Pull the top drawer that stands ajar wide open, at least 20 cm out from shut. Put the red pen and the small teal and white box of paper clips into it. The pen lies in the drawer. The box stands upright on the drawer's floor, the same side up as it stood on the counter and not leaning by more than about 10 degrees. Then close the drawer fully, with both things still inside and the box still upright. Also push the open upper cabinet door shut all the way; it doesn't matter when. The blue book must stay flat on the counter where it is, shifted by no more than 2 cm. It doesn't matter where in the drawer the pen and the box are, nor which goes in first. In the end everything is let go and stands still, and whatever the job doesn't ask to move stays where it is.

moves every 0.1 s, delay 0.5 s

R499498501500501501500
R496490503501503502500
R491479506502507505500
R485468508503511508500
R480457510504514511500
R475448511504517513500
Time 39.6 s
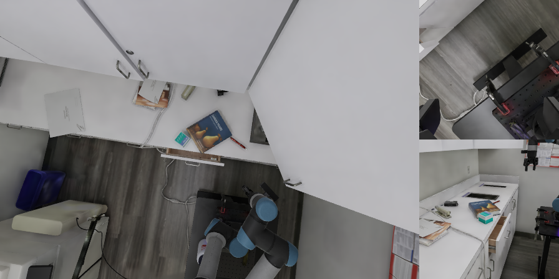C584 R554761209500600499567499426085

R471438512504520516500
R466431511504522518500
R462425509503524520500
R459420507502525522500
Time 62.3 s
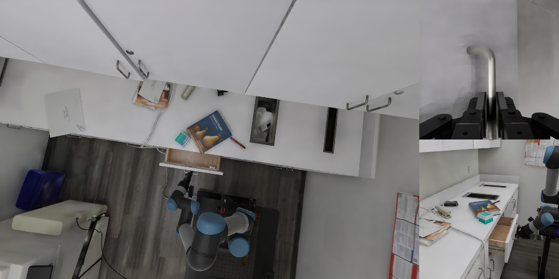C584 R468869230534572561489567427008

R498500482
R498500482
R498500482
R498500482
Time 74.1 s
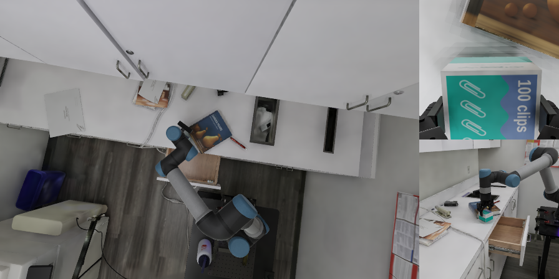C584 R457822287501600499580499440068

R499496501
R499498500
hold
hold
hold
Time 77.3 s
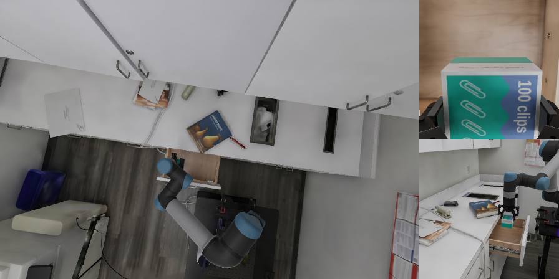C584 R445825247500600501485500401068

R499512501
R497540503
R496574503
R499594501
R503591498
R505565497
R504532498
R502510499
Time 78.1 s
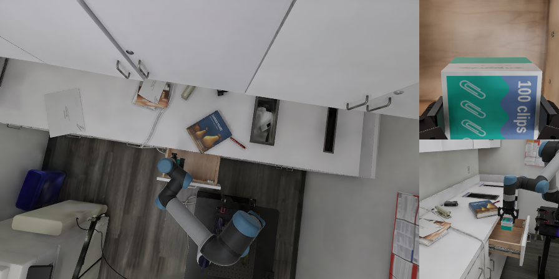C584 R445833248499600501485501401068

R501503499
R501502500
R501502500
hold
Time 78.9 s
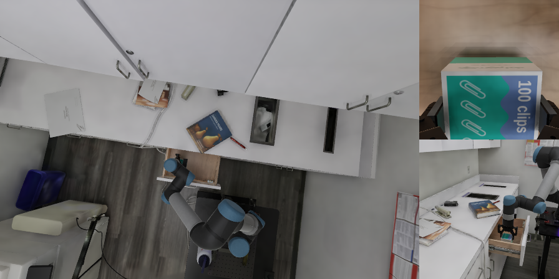C584 R445862247500600501485500401068

R500507500
R500509500
R500506500
R501505500
R501504500
R501503500499500500518
R500501500500500500518
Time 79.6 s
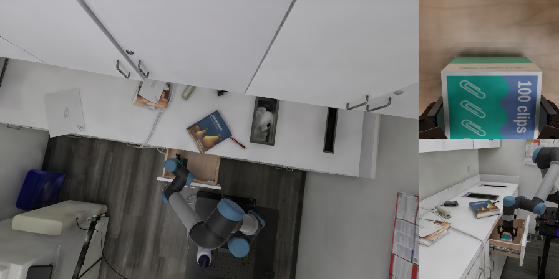C584 R445864247500600500485500401068

R500500500500500500518
R500500500500500500512
hold
hold
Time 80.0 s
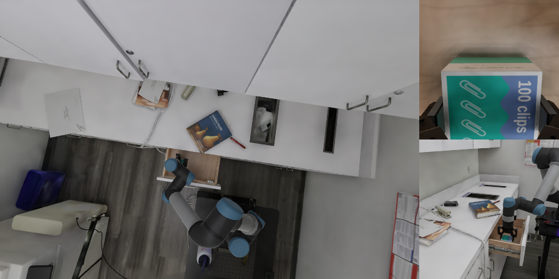C584 R445865247500600500485500401068

hold
hold
hold
hold
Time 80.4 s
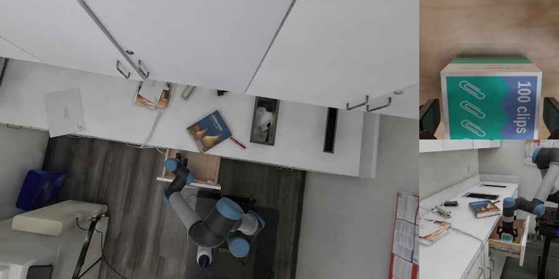C584 R446865247500600500485500401085

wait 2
R500494500
R500488500
R500487500
R499487500
R499486500
R499488500
R499493500
R499497500
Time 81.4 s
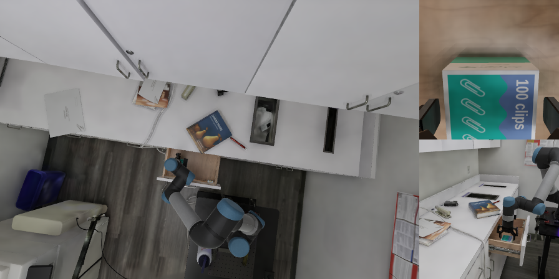C584 R446863247500600500485500401085

R499497500
R500498500
hold
hold
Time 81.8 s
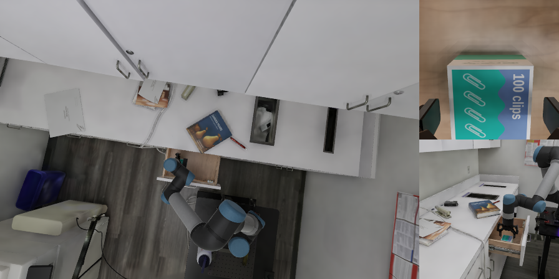C584 R446860247500600500485500401085

hold
hold
R510490501500502500500
R537466502500505500500
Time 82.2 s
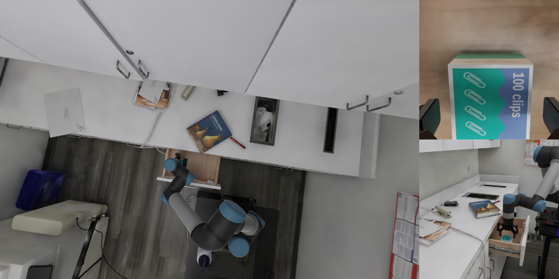C584 R446859247500600500485500401085

R572438500500510500500
R600421493500514500500
R608423483500516500500
R597438477500514500500
R567461480500509500500
R532484489500504500500
R509498497
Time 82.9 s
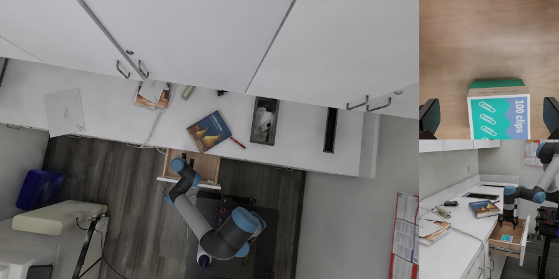C584 R462845247500600500478500403085

R502502499
R501502500
R501502500
R501502500
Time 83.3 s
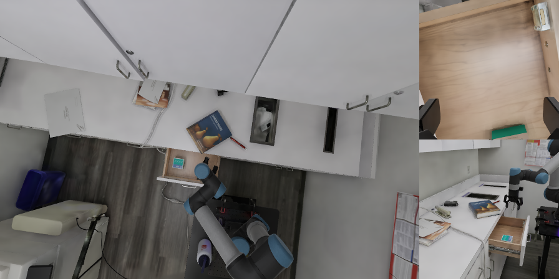C584 R492824241500600500463500407085

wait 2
R505500507500501500500
R519497526500504500500
R541493550500507500500
R564490570500510500500
R584489578500511500500
R598491576500512500500
R601493565500511500500
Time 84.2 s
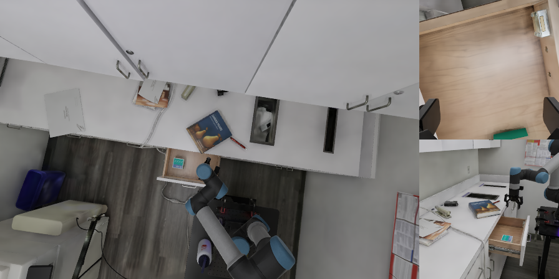C584 R496824243500600500461500408085

R590496548499509500500
R561498528499506500500
R528500512
R506500503
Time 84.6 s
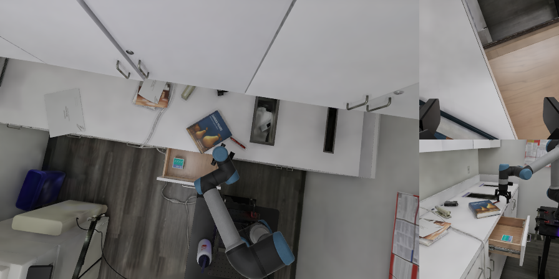C584 R519820266500600500451500413085

hold
hold
hold
R501515500
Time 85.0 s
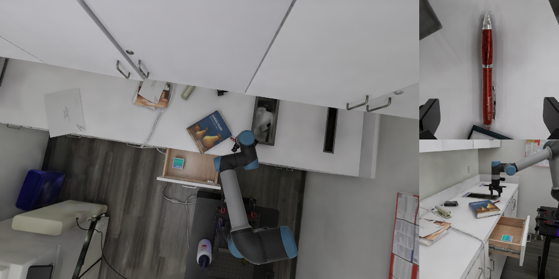C584 R548819282500600500442500419085

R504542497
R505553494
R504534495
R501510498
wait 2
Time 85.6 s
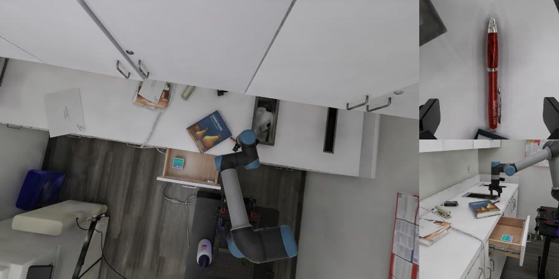C584 R549822282500600500441500419085

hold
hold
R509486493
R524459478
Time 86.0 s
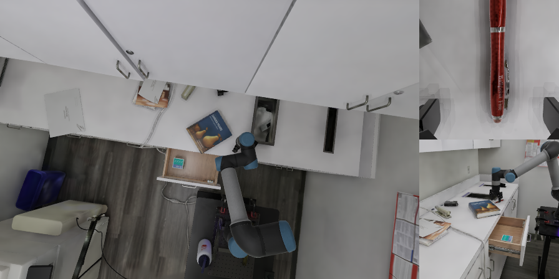C584 R550832281500600500442500419085

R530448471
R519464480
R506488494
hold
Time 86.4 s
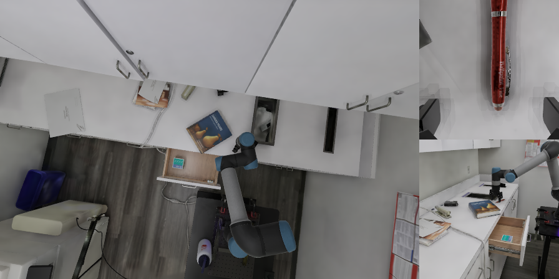C584 R550832281500600500442500419085

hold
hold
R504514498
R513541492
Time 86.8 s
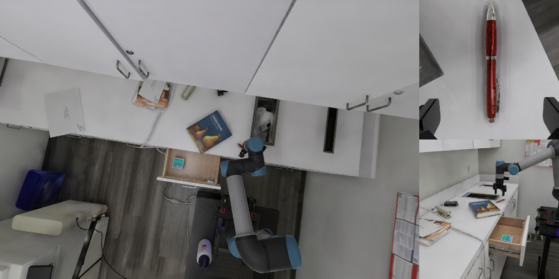C584 R558819273500600500442500419085

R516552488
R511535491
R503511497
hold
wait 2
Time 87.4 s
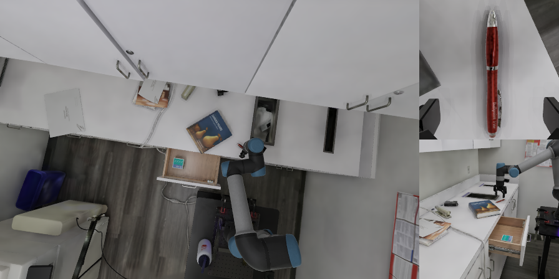C584 R561830271500600500442500419085

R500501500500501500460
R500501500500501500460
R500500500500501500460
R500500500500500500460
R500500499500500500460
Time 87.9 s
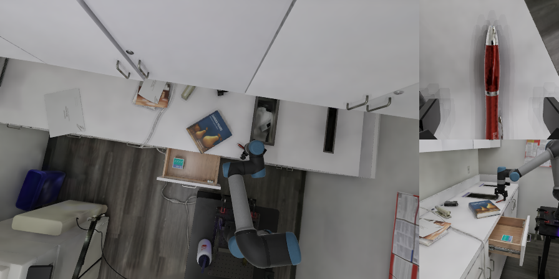C584 R562833270500600500442500419085

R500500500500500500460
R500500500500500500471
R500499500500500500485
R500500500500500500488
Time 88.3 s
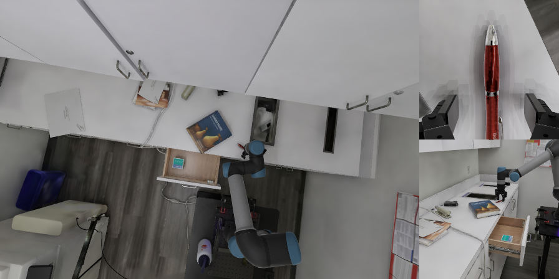C584 R562833270500600500441500419043

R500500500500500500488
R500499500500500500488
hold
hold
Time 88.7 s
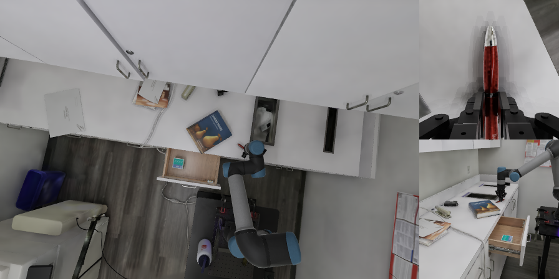C584 R562833270500600500441500419012

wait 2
R500493500
R500488500
R500483501
R500483501
R500482501
R500488500
R500487500
R500486500
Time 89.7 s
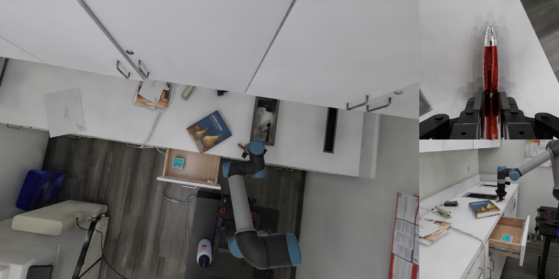C584 R562830270500600499441499419012

R500482501
R500482501
R500486501
R500492500
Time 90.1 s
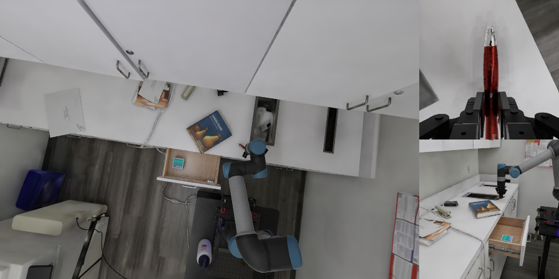C584 R562825270500600499441499419012

R500497500
hold
hold
hold
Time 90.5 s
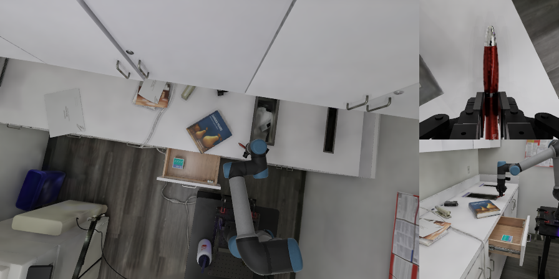C584 R562819270500600499441499419012

R490499500501499500490
R463498498500494500490
R427497492500488500490
R395497482500483500490
R377498469500480500490
R372498457500478500490
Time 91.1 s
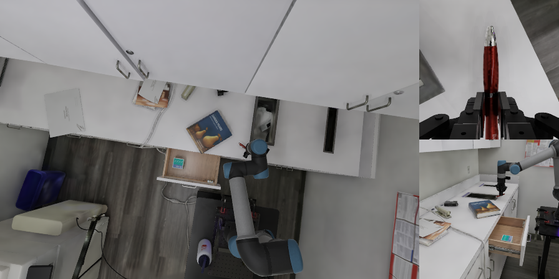C584 R561819270500600500441500419012

R379498447500478500490
R397499443500480500490
R421499449500484500490
R451500465500490500490
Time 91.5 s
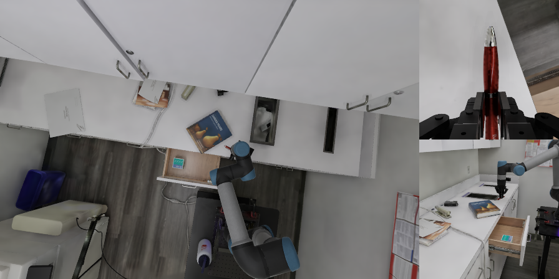C584 R528817265500600500457500410012

R479501484500495500490
R495501495
hold
hold
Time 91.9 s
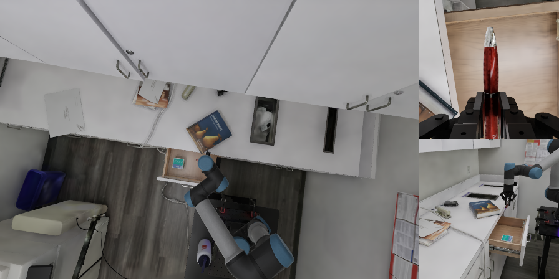C584 R493817248500600500479500402012

hold
hold
hold
hold
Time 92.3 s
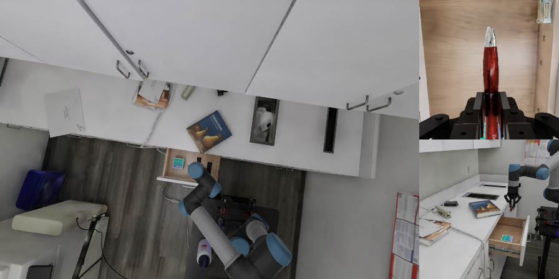C584 R484816242500600500486500401012

R498508501
R495528505
R493555508
R493578507
R497591504
R501593499
R506585494
R508569491
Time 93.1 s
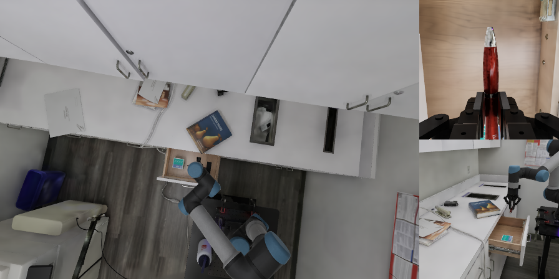C584 R482825243499600500486500401012

R508545493
R504521496
R502506499
hold
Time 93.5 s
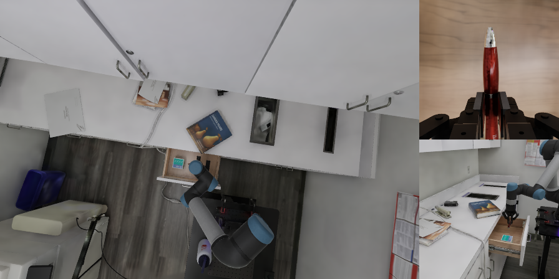C584 R482853244499600500486500401012

hold
hold
R500505500
R500507500
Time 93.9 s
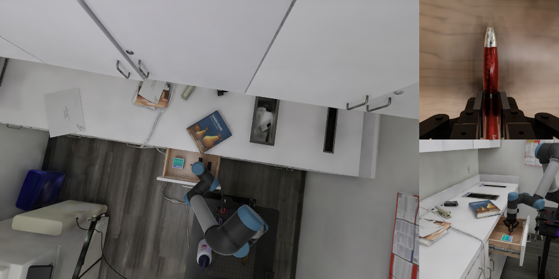C584 R484868242499600500486500401012

R500508500
R500507500
R500505500
R501505500
R501504500
R500504500500500500522
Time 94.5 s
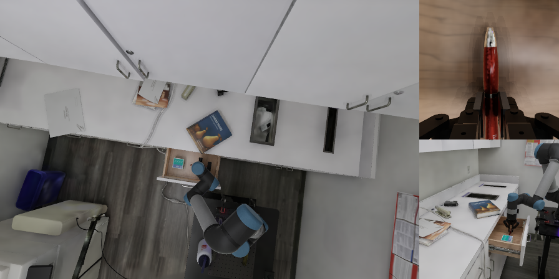C584 R484869242500600500486500401012

R500502500500500500522
R500501500500500500522
R500501500500500499513
R500501500
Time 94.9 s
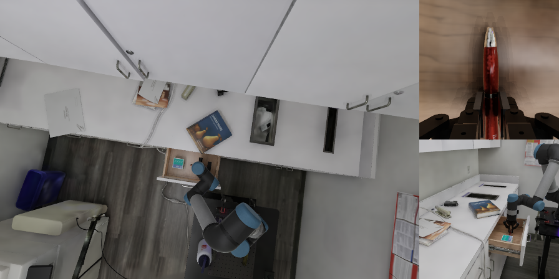C584 R484871242500600500486500401012

hold
hold
hold
hold
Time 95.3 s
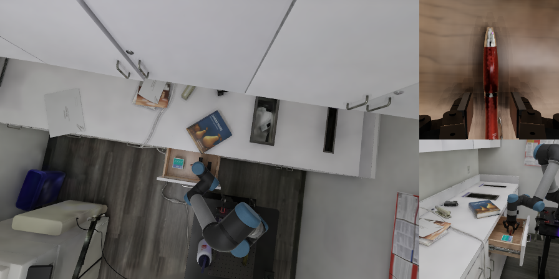C584 R484872242500600500486500401033

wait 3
R500494500
R500488500
R500482500
R500488500
R499493501
R499498501
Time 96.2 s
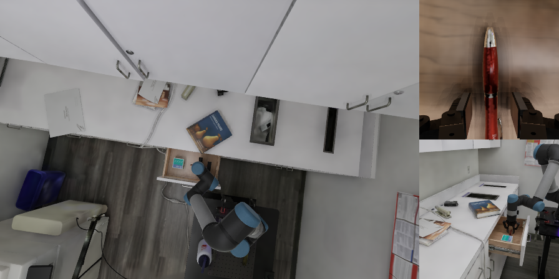C584 R484872242500600500486500401034

R499498501
hold
hold
R496494498502500499500
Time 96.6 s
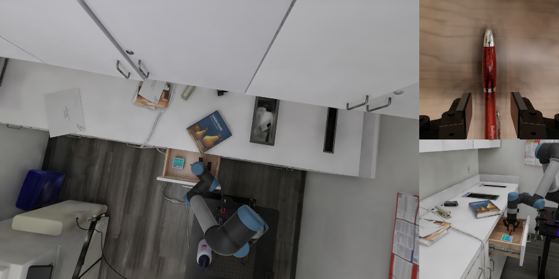C584 R484868242501600500486500401034

R486481491506500496500
R473463480511500493500
R462445470517500491500
R457433463522500492500
R457427459526499495500
R460426457527499499500
R467432460525498502500
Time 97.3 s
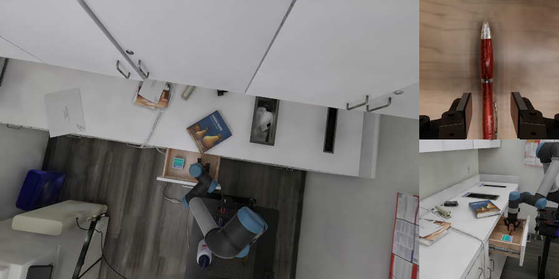C584 R479862239505600506486507401034

R475445467520498504500
R486465478512499504500
R494485490505500502500
R499497497
